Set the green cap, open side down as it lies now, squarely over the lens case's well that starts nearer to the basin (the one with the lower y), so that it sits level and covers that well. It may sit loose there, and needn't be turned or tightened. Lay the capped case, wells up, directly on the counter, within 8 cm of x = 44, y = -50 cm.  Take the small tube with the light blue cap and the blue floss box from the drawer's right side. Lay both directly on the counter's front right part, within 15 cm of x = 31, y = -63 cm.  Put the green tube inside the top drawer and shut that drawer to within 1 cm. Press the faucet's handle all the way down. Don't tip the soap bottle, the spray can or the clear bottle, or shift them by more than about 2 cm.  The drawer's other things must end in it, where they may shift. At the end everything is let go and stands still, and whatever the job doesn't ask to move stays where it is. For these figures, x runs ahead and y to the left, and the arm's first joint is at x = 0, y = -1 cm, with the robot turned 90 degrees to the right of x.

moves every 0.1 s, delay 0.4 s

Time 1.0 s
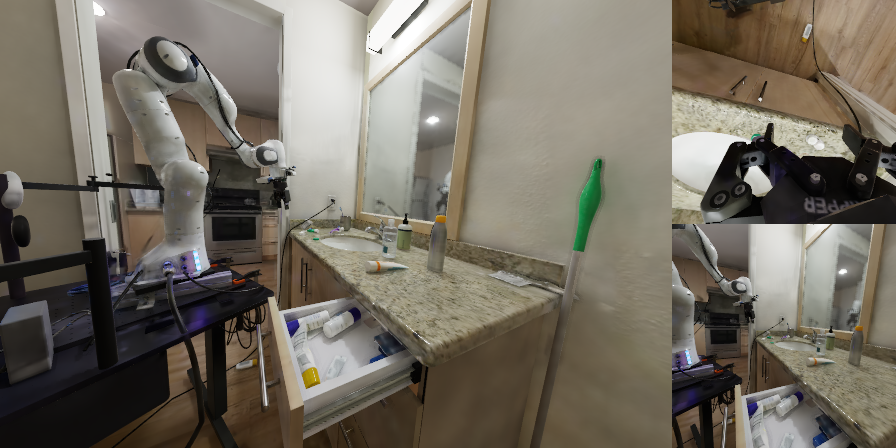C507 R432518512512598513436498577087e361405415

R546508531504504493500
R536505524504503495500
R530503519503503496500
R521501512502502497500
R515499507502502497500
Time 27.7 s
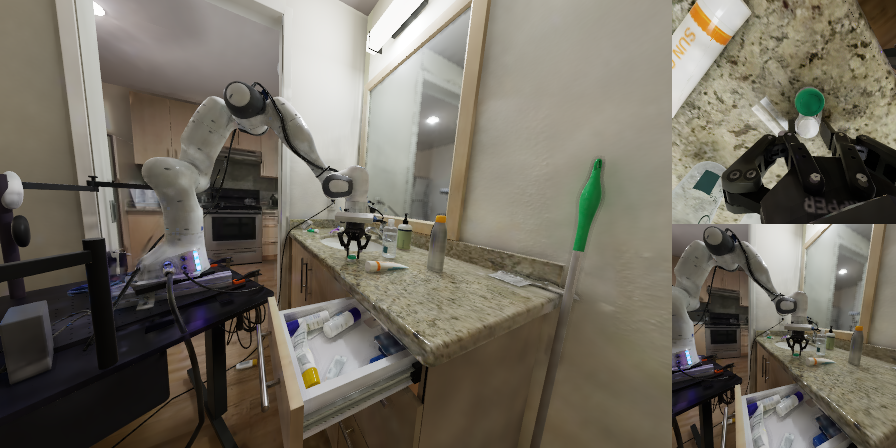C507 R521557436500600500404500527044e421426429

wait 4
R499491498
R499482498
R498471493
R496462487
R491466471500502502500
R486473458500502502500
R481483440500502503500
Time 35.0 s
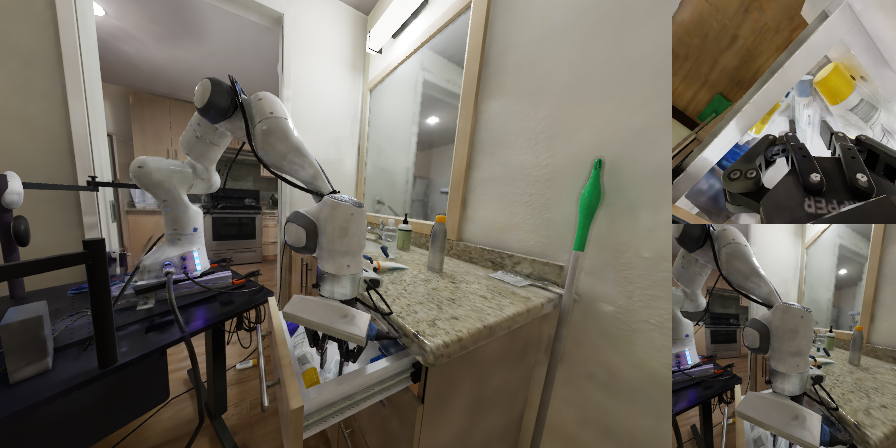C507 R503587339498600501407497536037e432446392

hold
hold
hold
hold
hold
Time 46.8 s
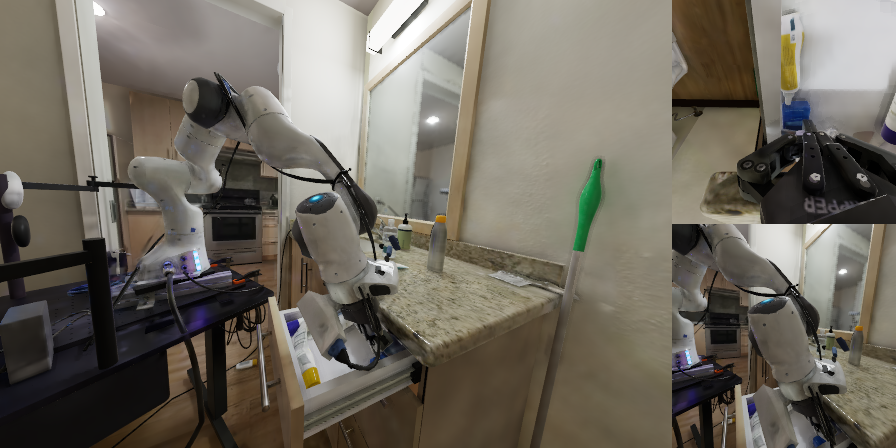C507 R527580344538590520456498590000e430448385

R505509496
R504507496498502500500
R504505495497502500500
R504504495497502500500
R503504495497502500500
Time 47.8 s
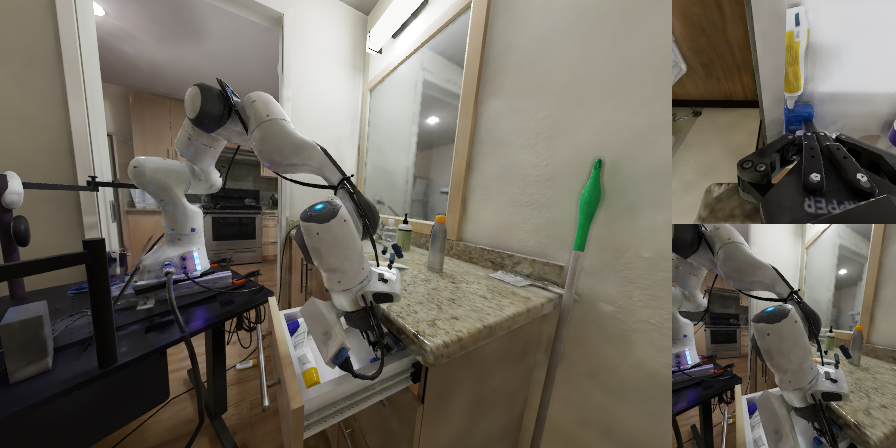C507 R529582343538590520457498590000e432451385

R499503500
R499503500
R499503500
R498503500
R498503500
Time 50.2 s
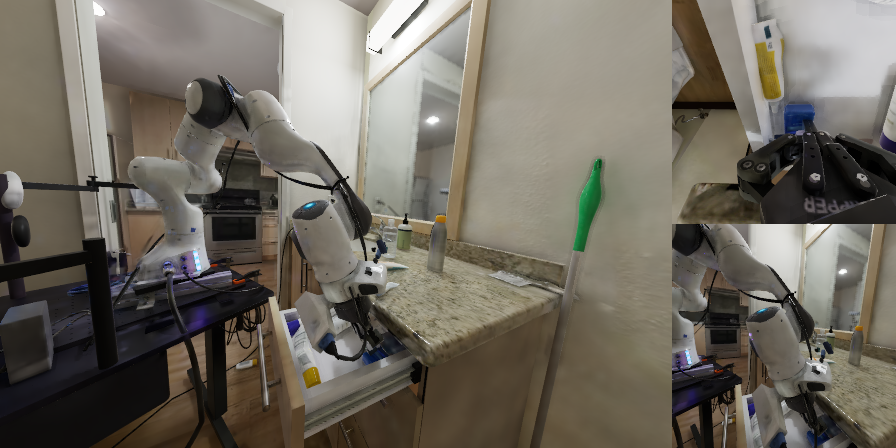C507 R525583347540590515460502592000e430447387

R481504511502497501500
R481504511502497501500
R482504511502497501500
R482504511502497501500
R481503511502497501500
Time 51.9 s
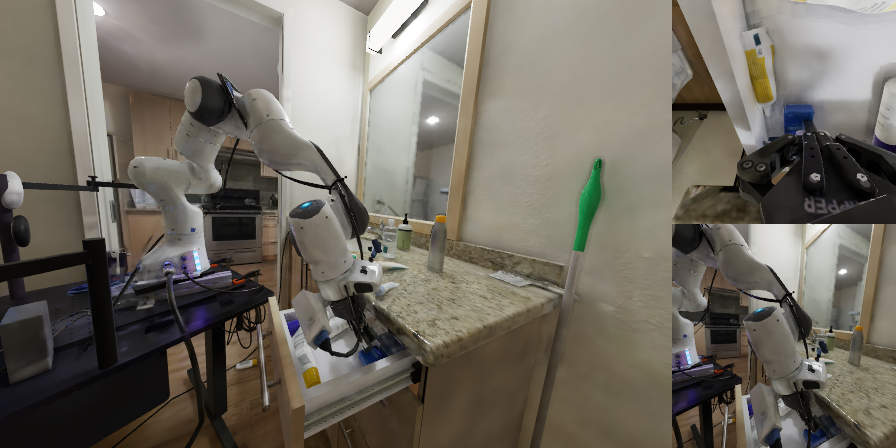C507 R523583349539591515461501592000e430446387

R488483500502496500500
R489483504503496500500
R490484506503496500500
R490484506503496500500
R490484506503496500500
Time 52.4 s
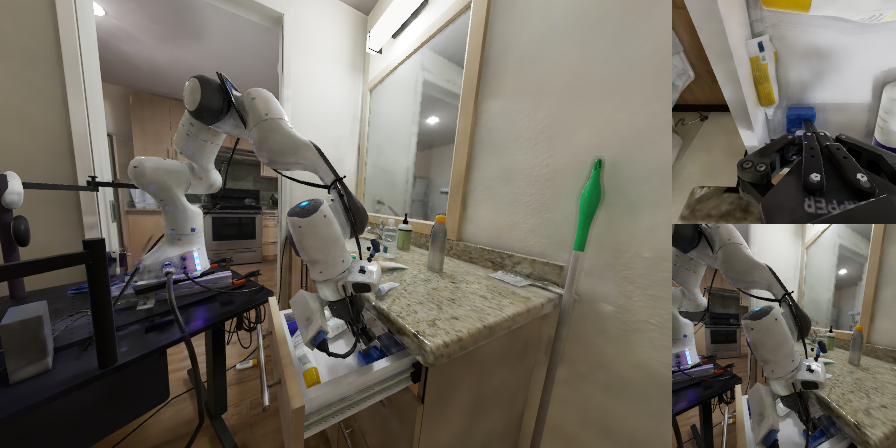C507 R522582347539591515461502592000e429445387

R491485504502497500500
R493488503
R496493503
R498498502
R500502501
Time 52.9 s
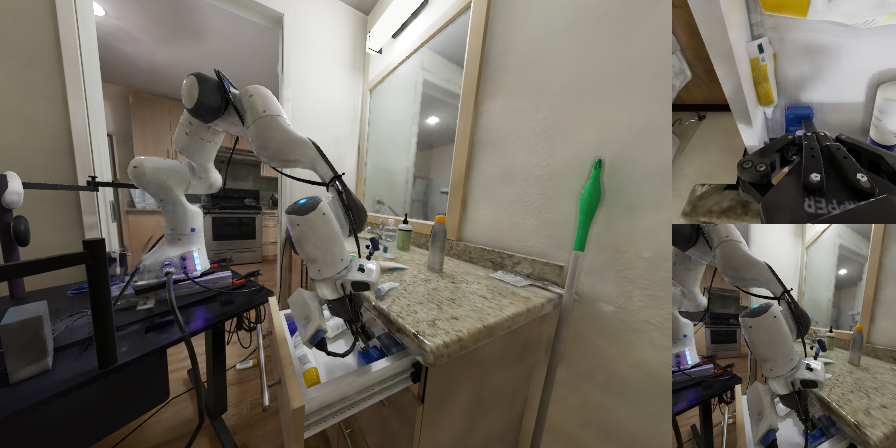C507 R521581348538591517459500591000e428444387

R502504500
R503503499
R503503499
R504503499
R504503499
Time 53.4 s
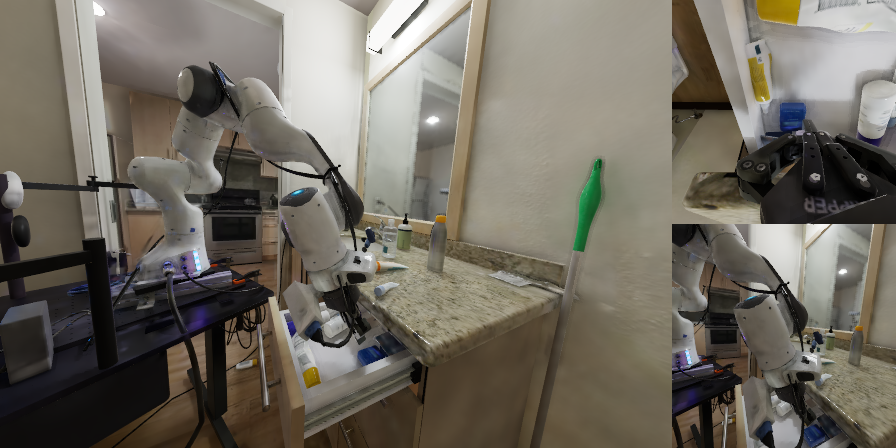C507 R519578349538591518458499591000e426440387

R504503499
R503503499
R503502498
R503502498
R503501498
R503501498
R502501498
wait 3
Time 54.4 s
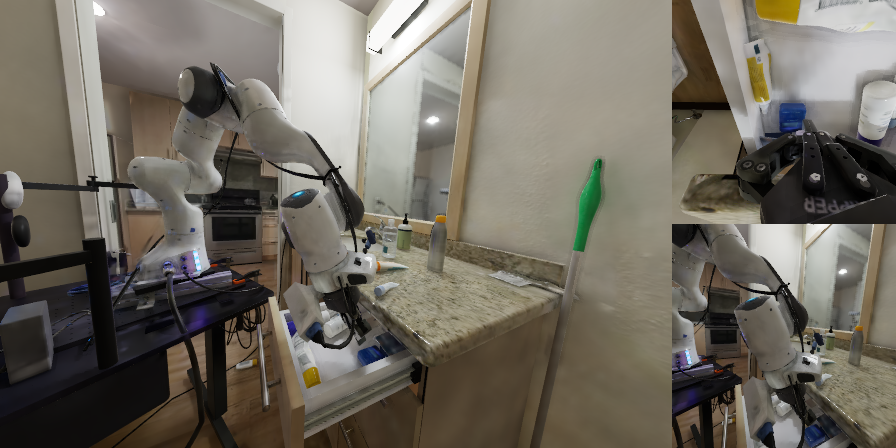C507 R519578349538591519457499590000e426441387

hold
R501500496493501504540
R502500493487502508540
R504503493485502510540
R505505496486502510535
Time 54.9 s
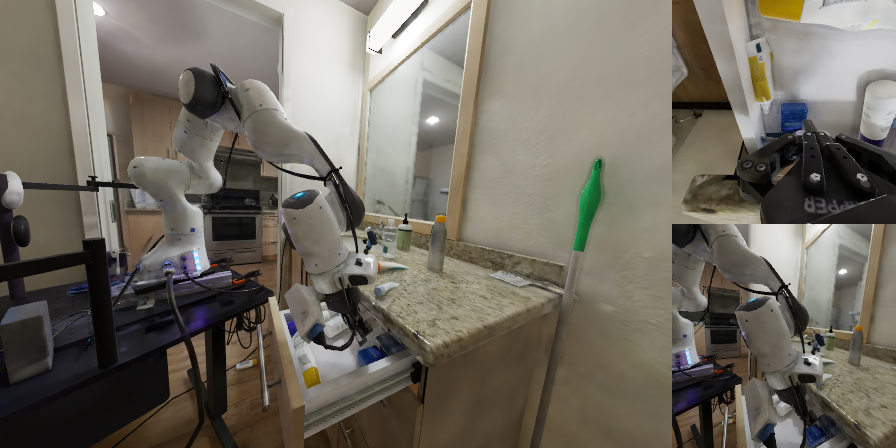C507 R519578349538591518457499590000e427442388

R505509497491502507527
R503512495495502504518
R501515492497502502510
R500515491499502502500
R500513492
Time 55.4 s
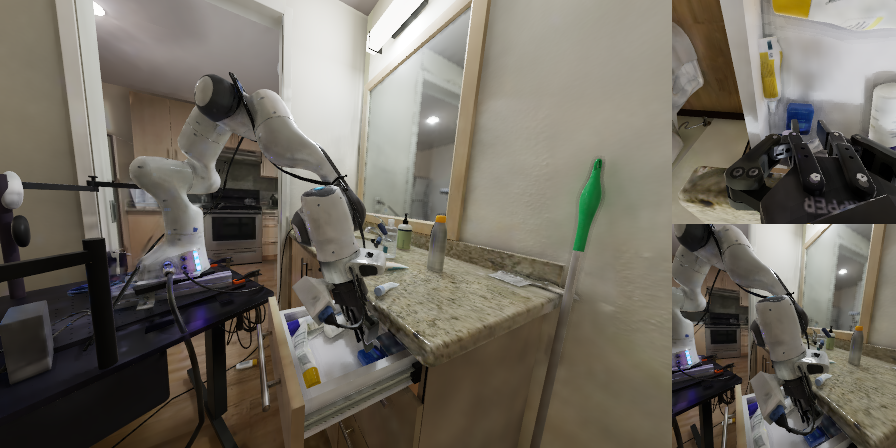C507 R521579348530595506457508590033e431442394

R501508494
R502507495
R502507496
R501508496
R501509497
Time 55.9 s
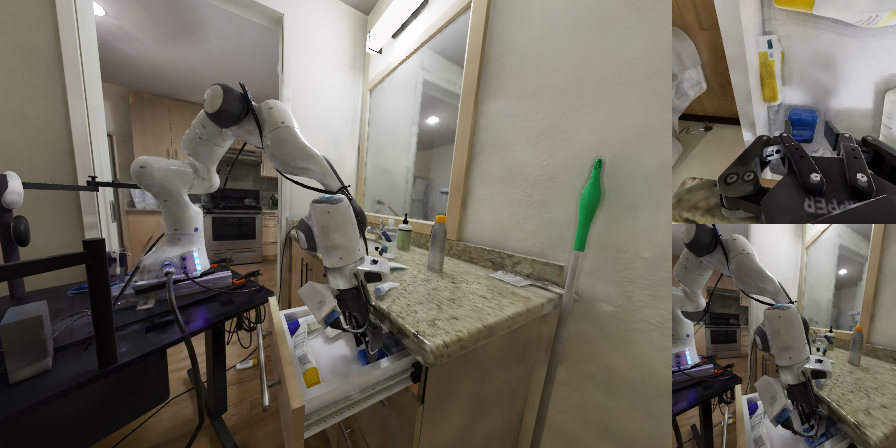C507 R522584347528596502457510590047e434446396

R500506497
R500504497
R500501497
R500500497
R500500497
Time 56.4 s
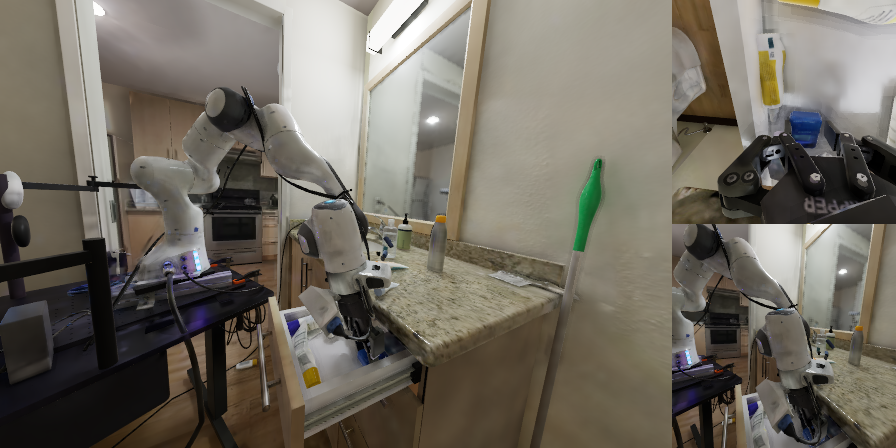C507 R523586347527596502457510590047e435448396

R499500498
R499501498
R499501498
hold
hold
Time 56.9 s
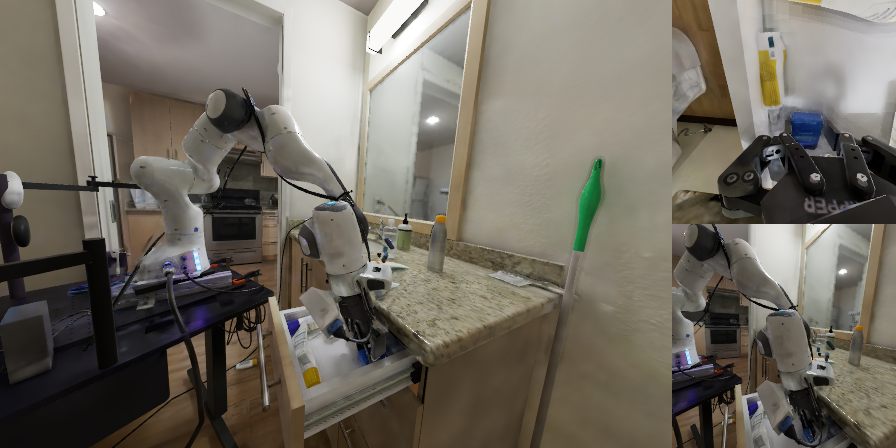C507 R523587347527596502457510590047e435449396

hold
hold
hold
R500500501500500499460
R500500501500500499460
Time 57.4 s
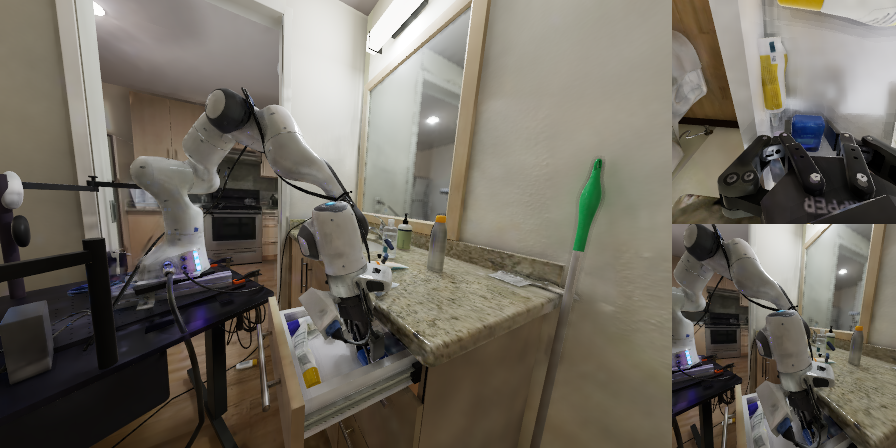C507 R523587346527596502458510590047e435449396

R500500501500500500460
R499500501500500500461
R499500501500500500461
R499500501500500500461
hold
hold
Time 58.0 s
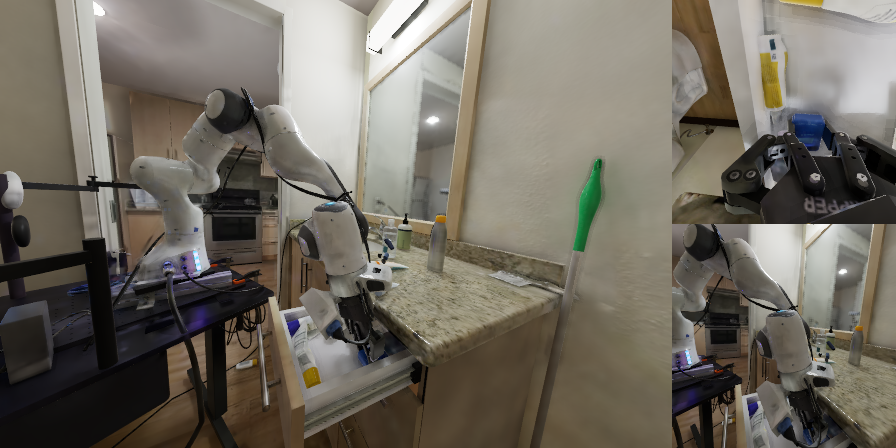C507 R523587346528596502459510590039e435449395

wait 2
R493496499
R487492498
R480484496
R474477496
R476459498
R480442500
R483426503
R482417506
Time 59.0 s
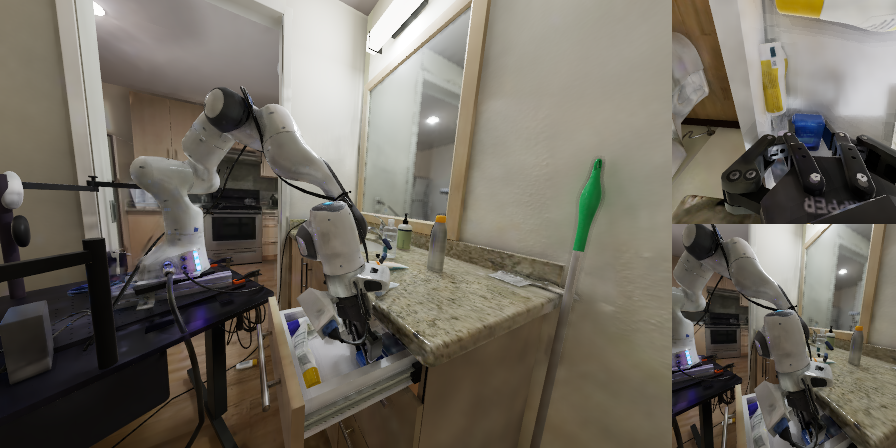C507 R521586345527596501459511591039e434448395

R481419510502499502490
R480424512503500502490
R483439522503500503490
R486452530503500503490
R492470545503500503490
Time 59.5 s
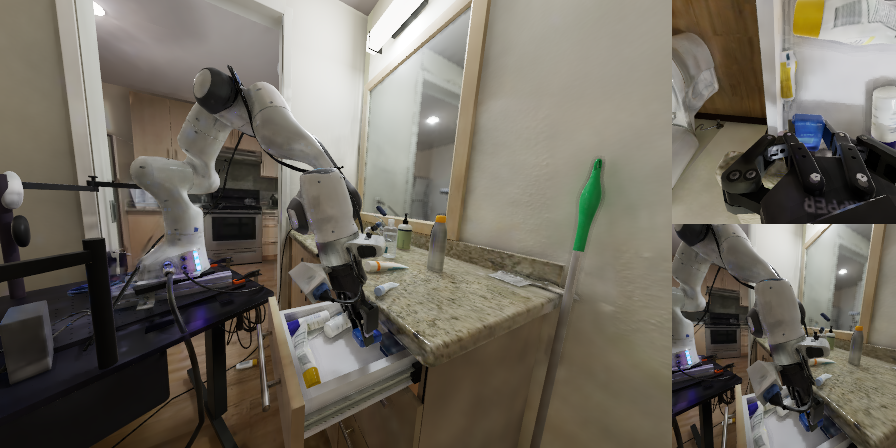C507 R518567342530596499459513590039e427436398

R497482557502500503490
R501491567502500503490
R504494570
R505494564
R505493558
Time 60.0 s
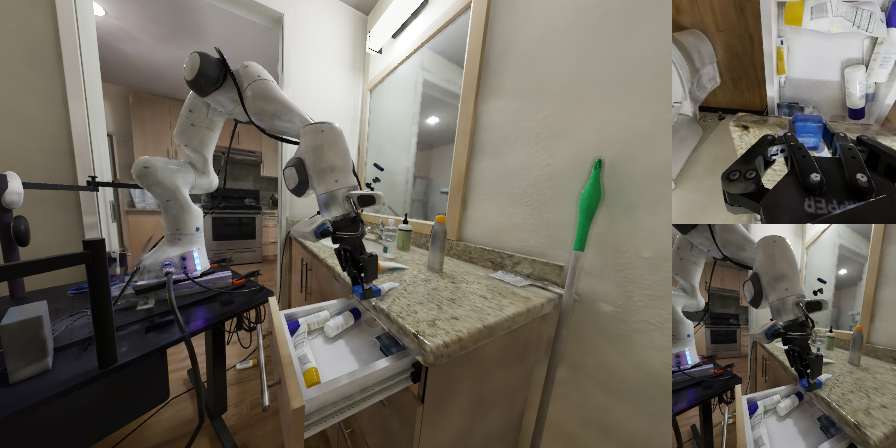C507 R518548350530596500459512590039e417424404

R503497545
R501501536
R497509520
R496516508
R496518500
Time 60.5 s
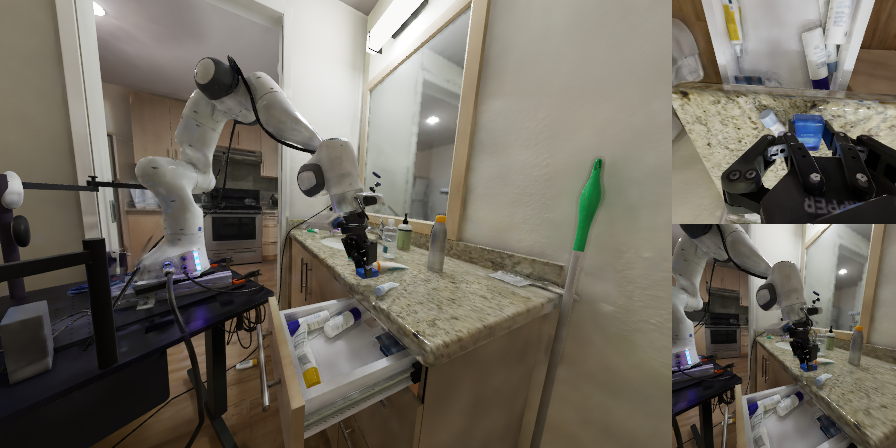C507 R523548376528596503457510590039e416422413

R498518497
R499512497
R501506498
R501500498
R502498498
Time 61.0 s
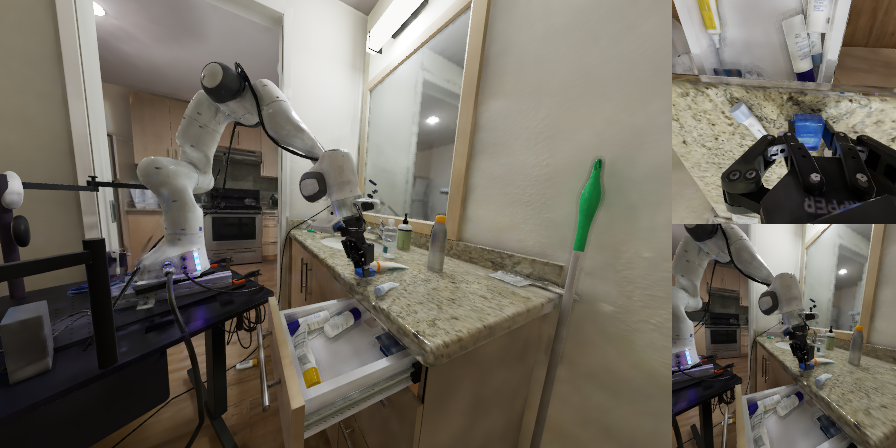C507 R523553383527596502457510590039e418423416

R501498498
R502498498
R502498499
R502498499
R502498500
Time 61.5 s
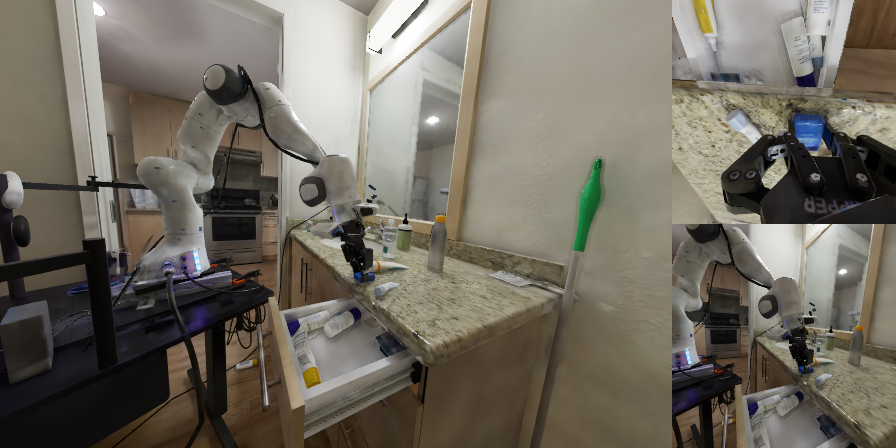C507 R522555383527596501458511590039e419424416

hold
hold
hold
hold
hold
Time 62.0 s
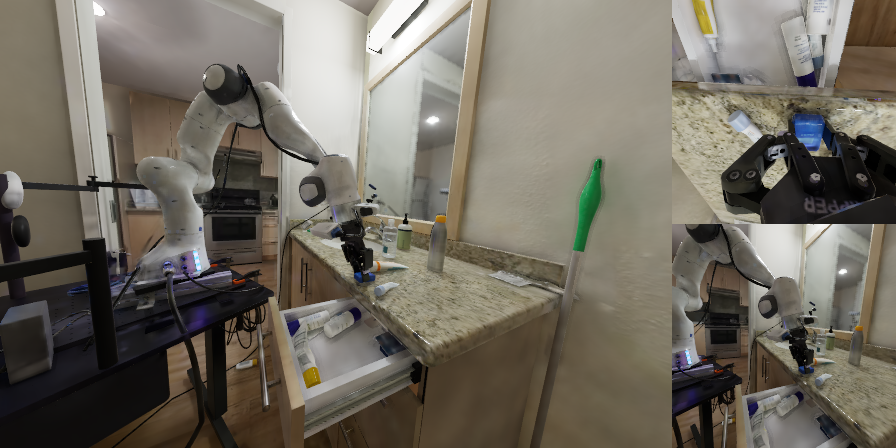C507 R523555383527596501459510591039e419424415

hold
R499500500500500500516
R499500500500500500516
R499500500500500500516
R499500500500500500511
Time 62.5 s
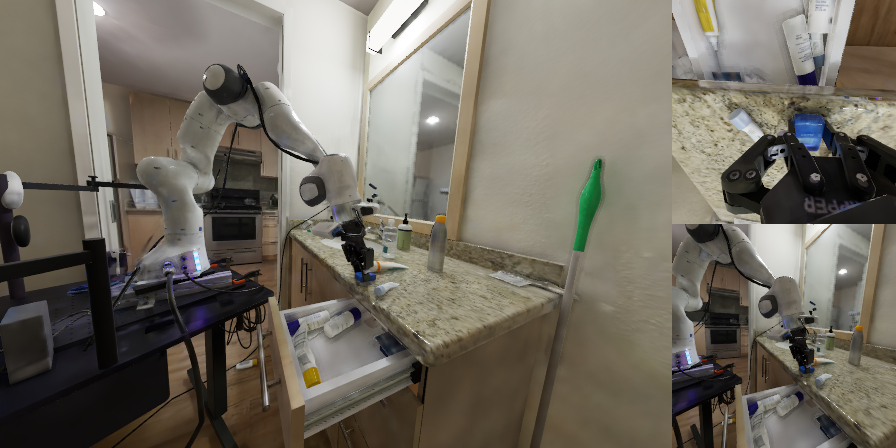C507 R523555383527596502458510590039e419424415

hold
hold
hold
hold
hold
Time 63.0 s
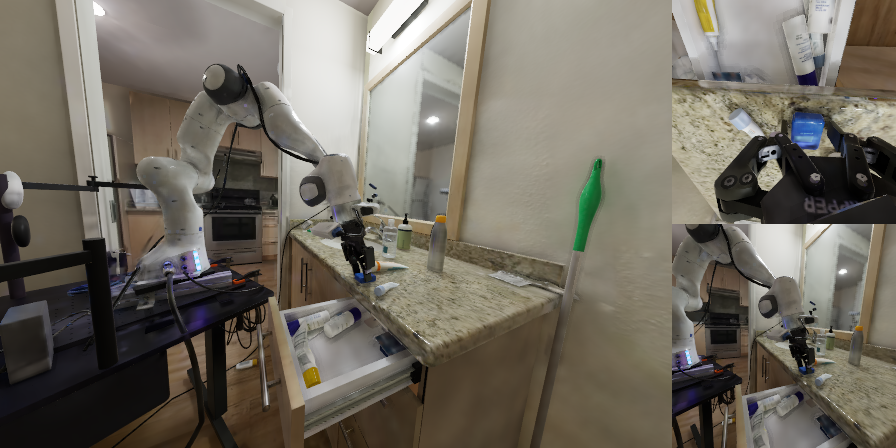C507 R523555383528596502458510590055e419424415

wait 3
R497492500
R494483500
R491470504
R487459508501500500500
R488458524502501499500
R490461539504502498500
R494467558505502496500
R498472571506502495500
R504474582506503493500
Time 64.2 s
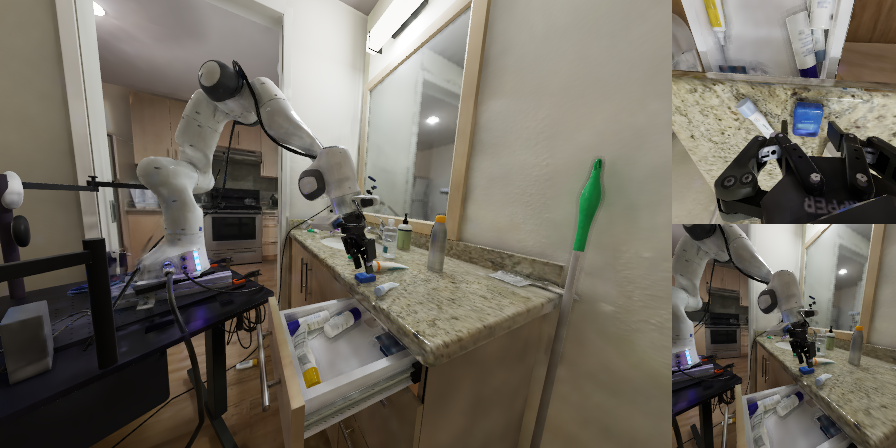C507 R524548383530595502458512590055e415421416

R508473587507504491500
R510474589507505491500
R510474589507505491500
R512476588507505492500
R513477588507504492500
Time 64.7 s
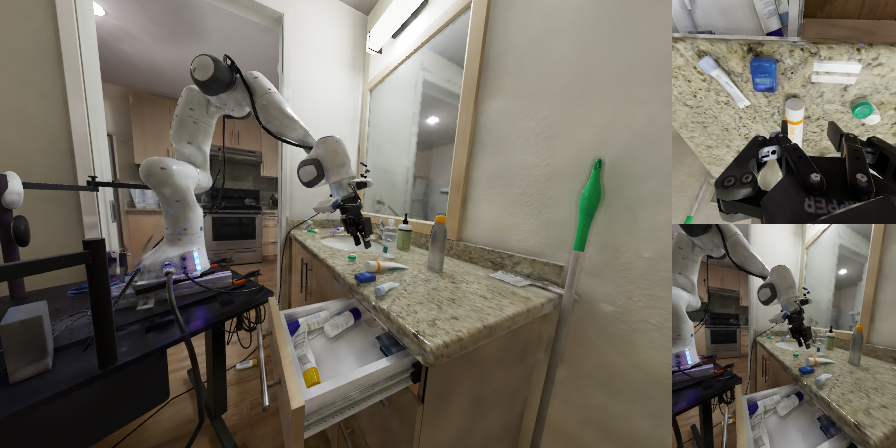C507 R526536406538592508458509591055e406415420

R515479587506504492500
R518480588506504493500
R522482588505504494500
R526485588504504494500
R530489587503504494500
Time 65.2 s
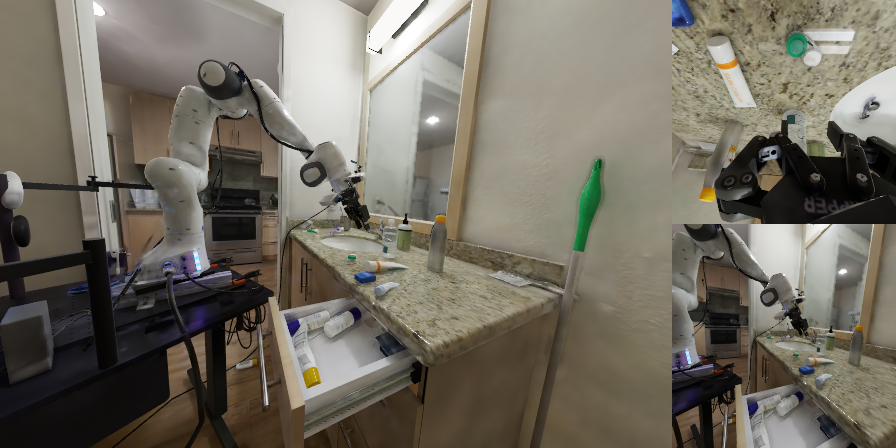C507 R531526441549586515461506592055e403414428

R532491588503504493500
R534491588502504493500
R535491589502504493500
R534491586502503493500
R533491582502503493500
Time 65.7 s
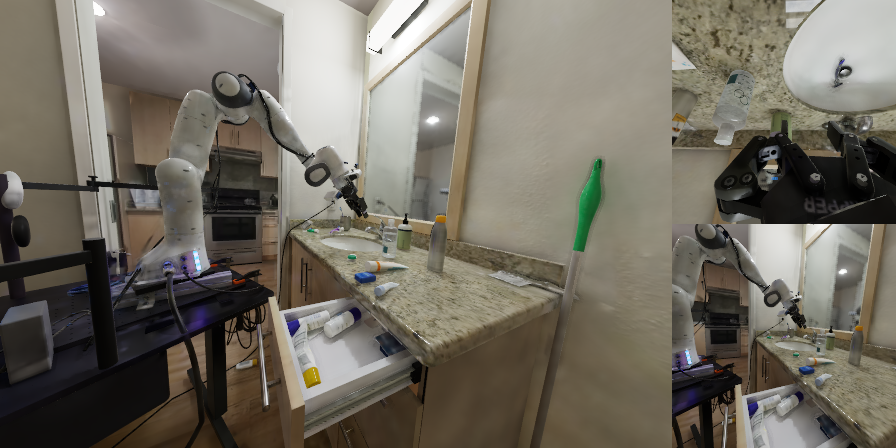C507 R535518476556581520463502593055e403416438

R531493573501503494500
R529493565500503495500
R525495555499503496500
R522496548499502497500
R518497538499502497500
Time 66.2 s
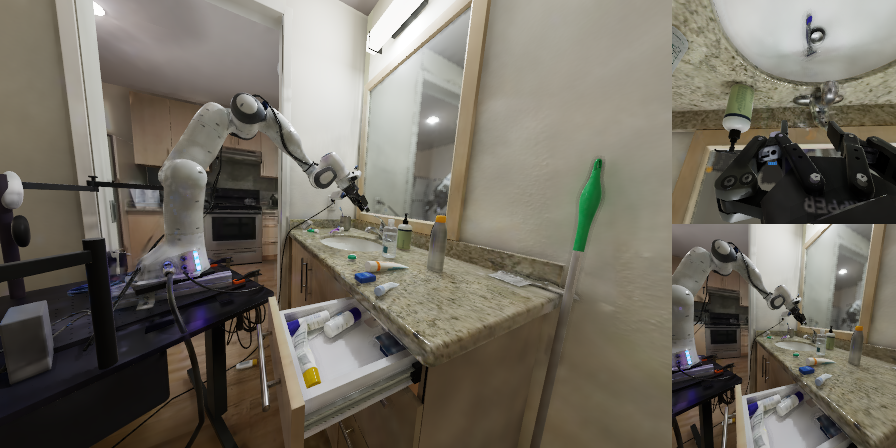C507 R543513508562575524465499594055e406424453

R515499531498502498500
R511500521
R507501514
R505502509
R503502506
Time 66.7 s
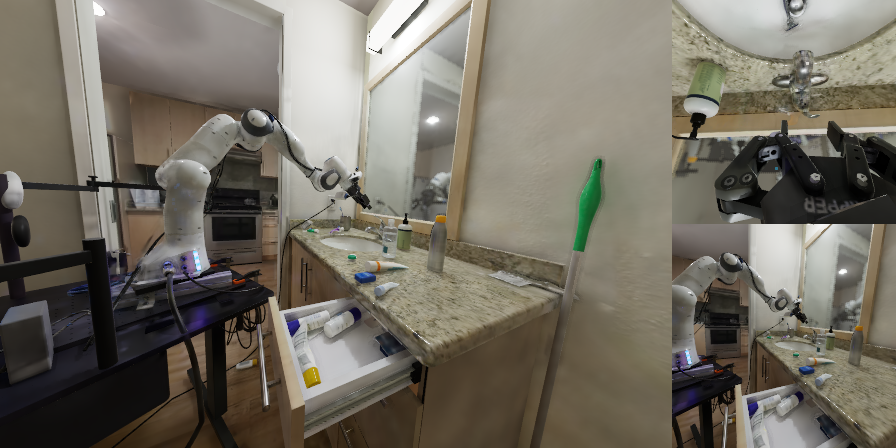C507 R549510526566571525466498594055e409433464

R502502506
R501502506
R501502506
R501502504
R501502502
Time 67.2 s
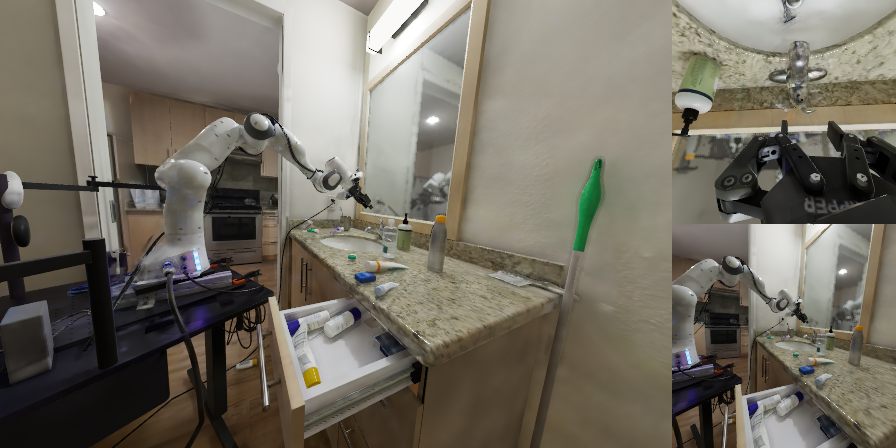C507 R551509529567570525467499594055e409436466

hold
hold
hold
hold
hold
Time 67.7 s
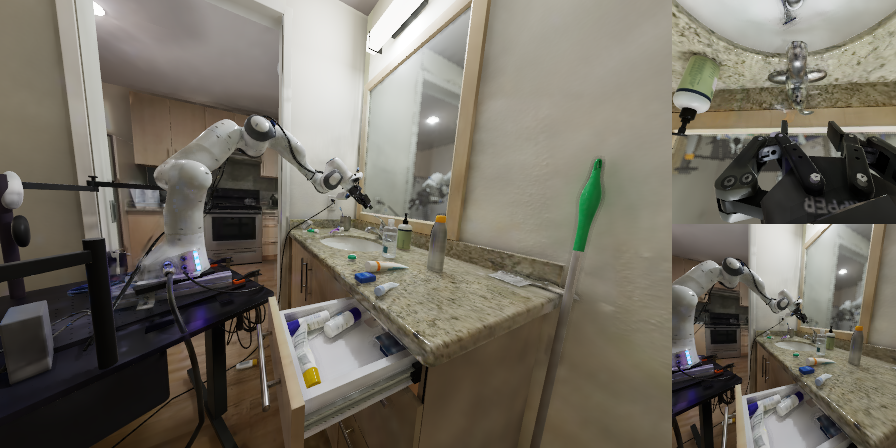C507 R551510531567571522468501595055e409437468

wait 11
R506501503501500500460
R513503507501501500460
R520504510501502500460
R526506514501503500460
R530509516500503499467
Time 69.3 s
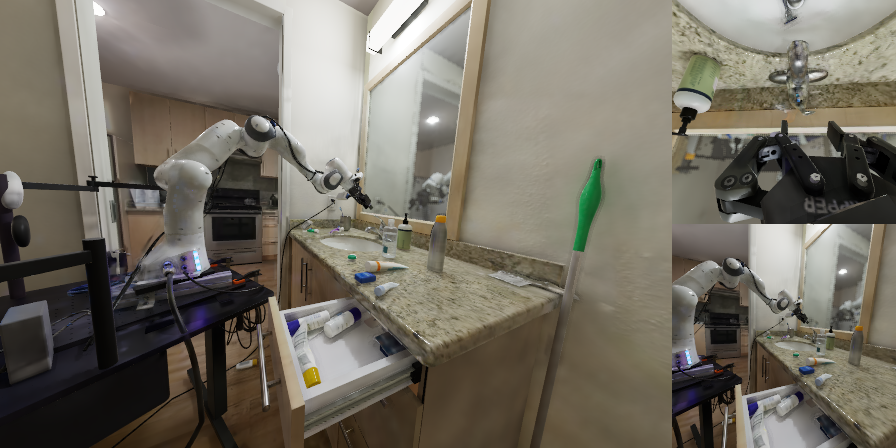C507 R552510530567571522468501595053e410438468

R533511517500503499476
R534512518500503498485
R535512518500503498494
R529514516500502498500
R523517515
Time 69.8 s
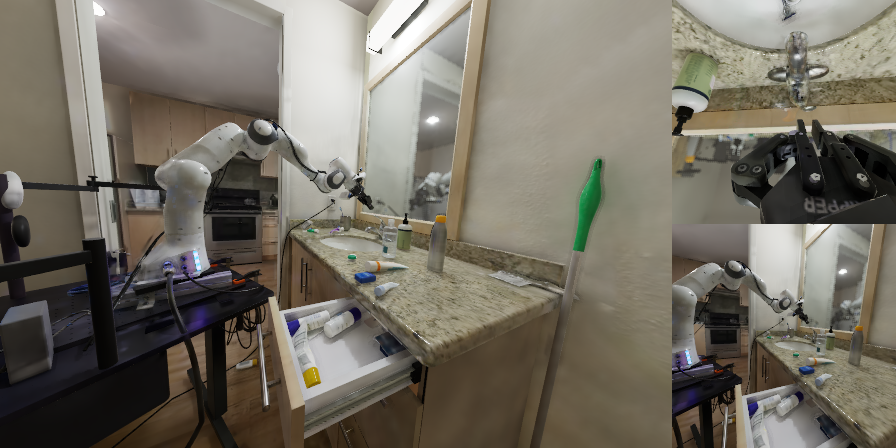C507 R556510533566572521470500595011e413442469

R513519511
R505519508
R499518506
R496516504
R494516504501500497500
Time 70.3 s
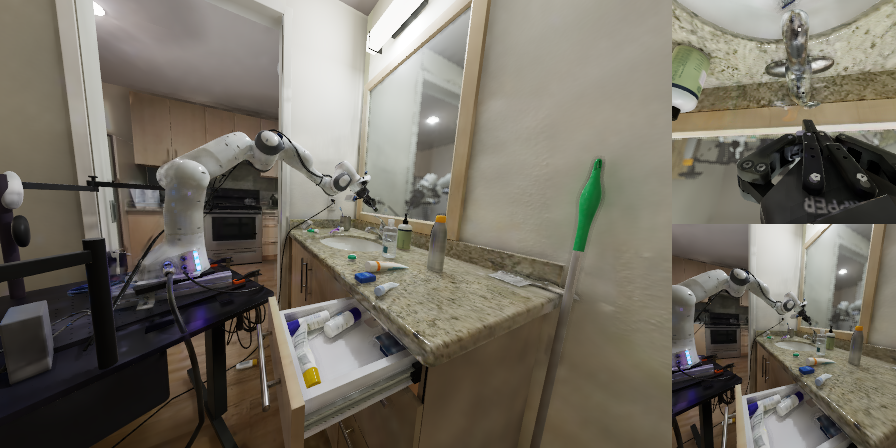C507 R563514536567572519473500596000e418452471

R492517503501500497500
R491520501
R490523500
R491520499
R493519499
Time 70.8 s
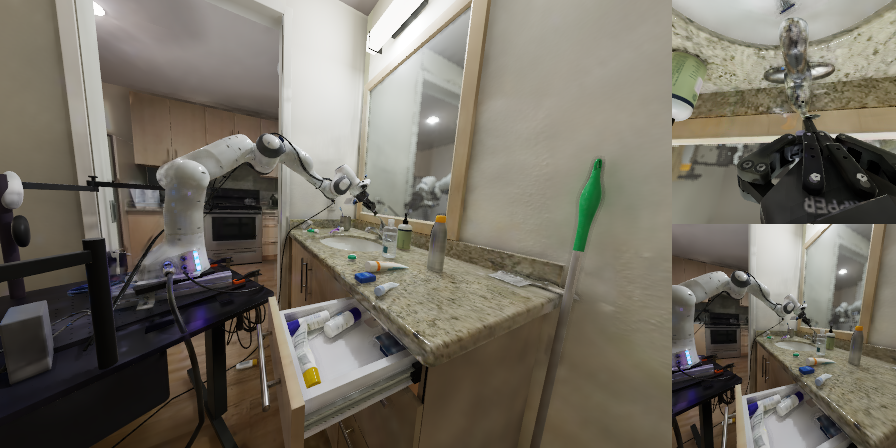C507 R563518537567572519473500596000e419454472

R494517499
R495516500
R495517500
R496518500
R496518501
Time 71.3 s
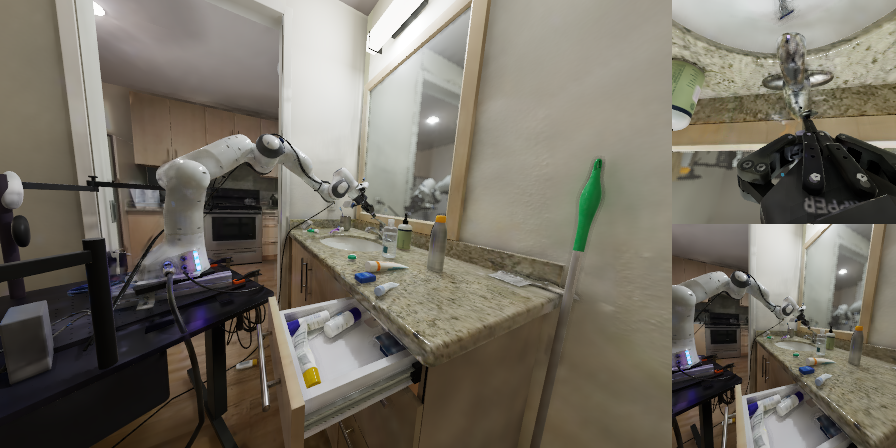C507 R561522537567572519473500596000e418454473

R497516501
R498515501
R498515501
R497515501
R497515501
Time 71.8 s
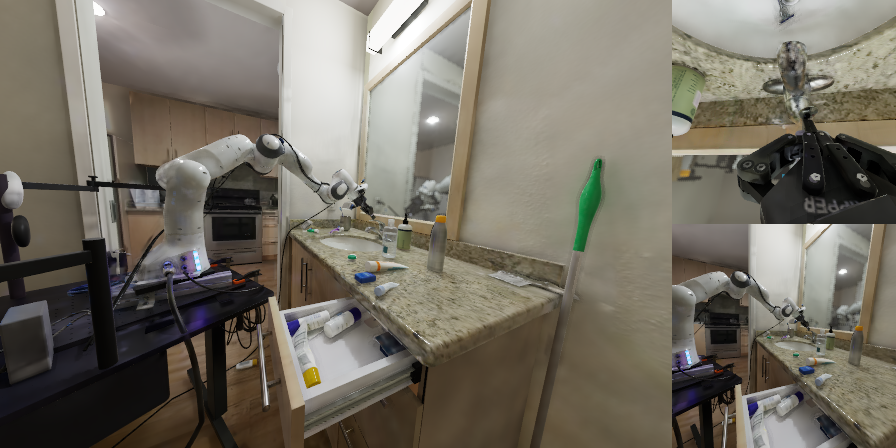C507 R560524536567572519473500596000e418454473

R497515501
R497514501
R497515501
R497515501
R497515501
R492507499500501500540
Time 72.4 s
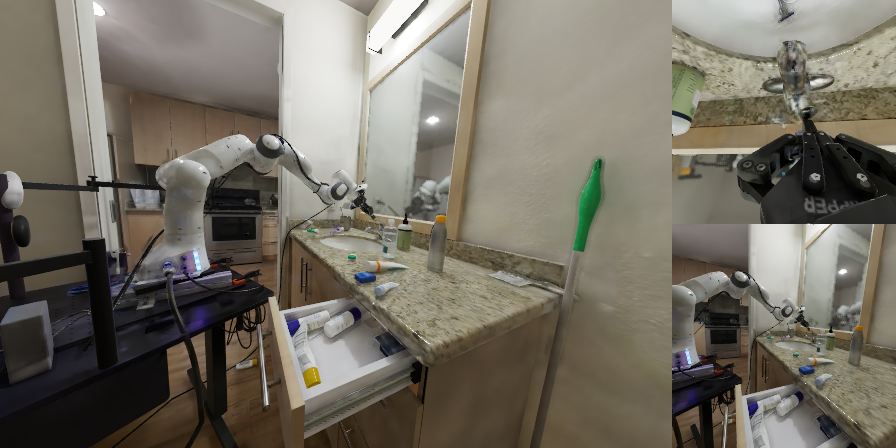C507 R560524536568571519473500596000e418454473

R486500498500501500540
R475489496499499500540
R466478492498497501540
R456476496496489501533
R450477500493480502525
R443487507490471503516
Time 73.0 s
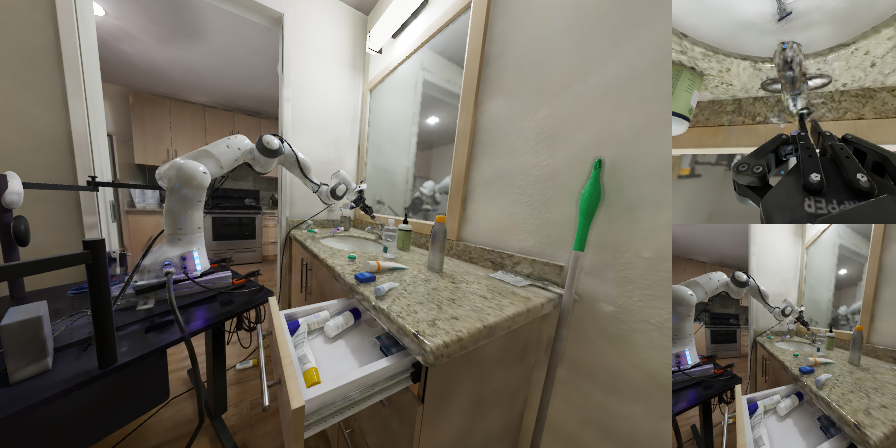C507 R559524537568571519473500596016e417453473

R439494512488465503508
R437498515487460502500
R438499516487458502500
R438500515486457502500
R439501514485458502500
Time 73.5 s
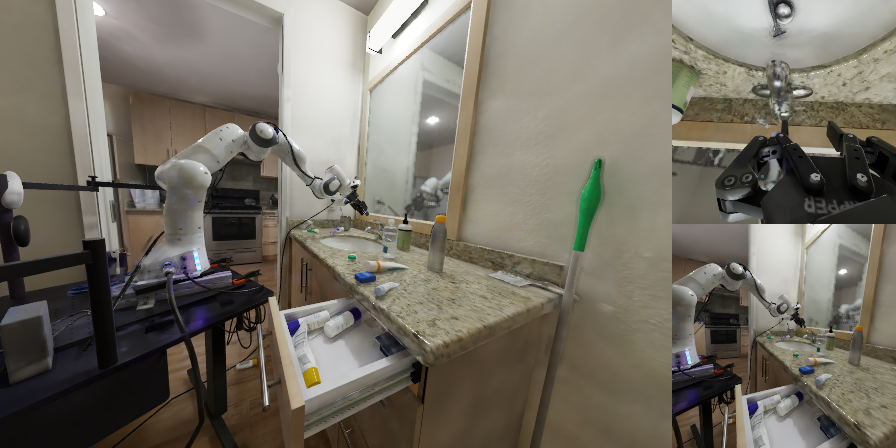C507 R545521540561575526456506590054e411441469

R440502513485458502500
R441503513485458502500
R443505513485458502500
R445505512485458502500
R447506513485458502500
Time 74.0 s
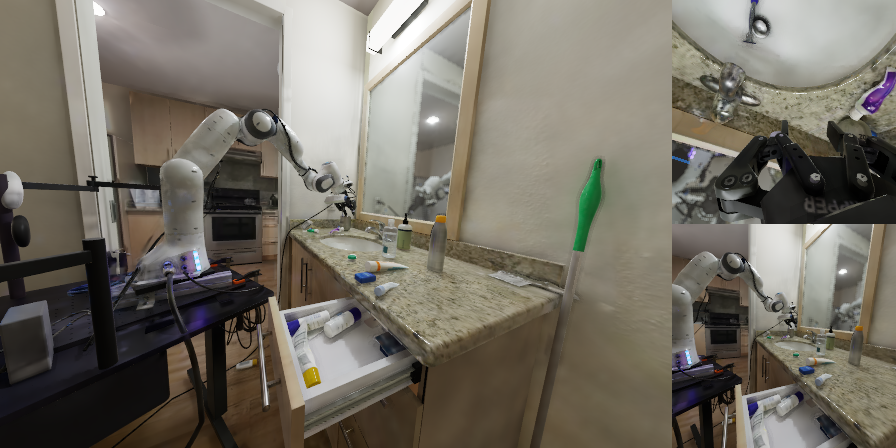C507 R523523549541582540417514554054e412431457

R449505514486458503500
R451504516486459503500
R454504518487459503500
R458505519488460503500
R462507521489462503500
